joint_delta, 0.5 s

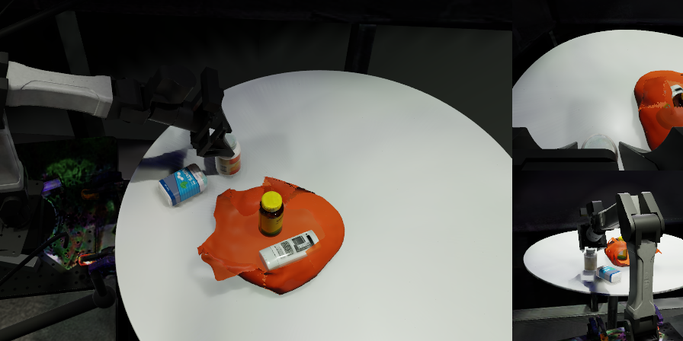R joints 17 95 71 -7 5 3, 462 126 89, 85 17 -51, 19 -98 -1, 59. Camera 583 -723 1172, -4 58 -81, 100 8 1

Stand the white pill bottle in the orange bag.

R500499499504504501441
